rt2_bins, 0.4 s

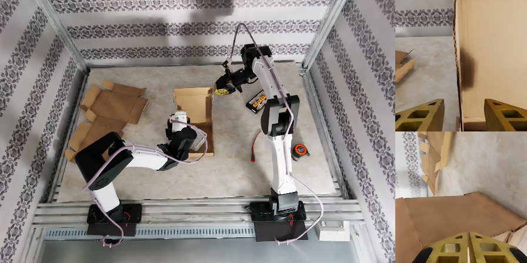R 447 -90 174, -10 81 -57, 11 -56 -82, 0. L 345 63 124, 97 8 -24, 8 -100 -4, 32. Camera -169 -28 936, 49 2 -87, -1 -100 -2

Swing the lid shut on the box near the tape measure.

0 125 137 128 129 125 135 255 101 126 134 128 128 128 166
